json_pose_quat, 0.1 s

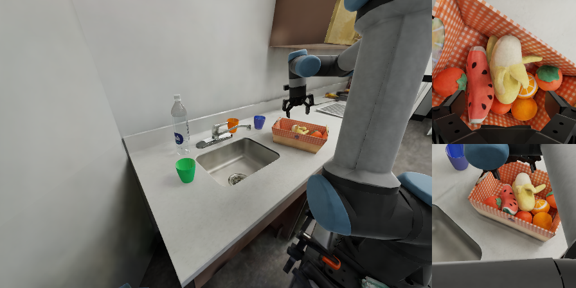R 462 -357 161, -18 -18 -97, -63 -73 25, 85. Camera 91 454 437, 70 -50 -51, -59 -81 0
{"arm": {"position": [0.462, -0.357, 0.161], "rotation": [0.117, 0.929, -0.348, -0.053], "gripper": 0.085}}

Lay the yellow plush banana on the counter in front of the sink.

{"arm": {"position": [0.463, -0.362, 0.156], "rotation": [0.118, 0.928, -0.348, -0.055]}}
